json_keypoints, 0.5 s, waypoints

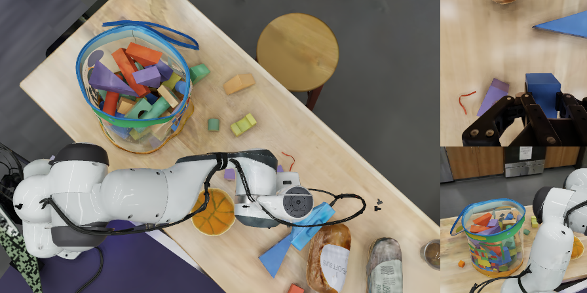R 529 335 92, 0 -1 -100, -20 -98 1, 31. Camera 421 216 1436, -10 14 -99, 85 53 -1
{"arm": {"points": [528.4, 336.4, 212.2, 533.6, 360.1, 92.0, 523.7, 310.3, 92.5]}}

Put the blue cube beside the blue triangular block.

{"arm": {"points": [543.3, 251.8, 186.6, 547.0, 260.6, 66.5, 540.0, 241.9, 66.6]}}
